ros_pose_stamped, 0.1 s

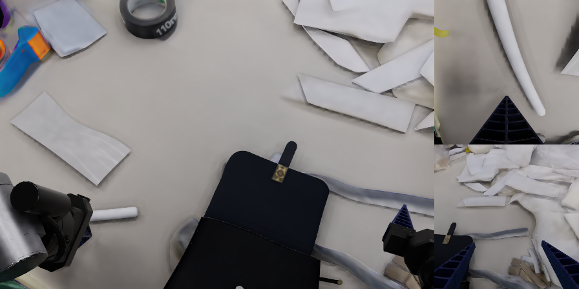R 432 -212 222, 78 14 -61, 17 -99 -2, 103. L 211 278 29, 20 2 -98, 98 9 20, 0. Camera 149 -8 879, 34 17 -92, 45 -89 0
right_pose: {position: {x: 0.4316, y: -0.2116, z: 0.2225}, orientation: {x: -0.893, y: -0.071, z: -0.442, w: 0.044}}
right_gripper: {position: 0.1034}
left_pose: {position: {x: 0.2113, y: 0.2781, z: 0.0285}, orientation: {x: 0.670, y: 0.735, z: 0.074, w: 0.066}}
left_gripper: {position: 0.0000}

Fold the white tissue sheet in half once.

left_pose: {position: {x: 0.2106, y: 0.2772, z: 0.0214}, orientation: {x: 0.666, y: 0.739, z: 0.075, w: 0.068}}
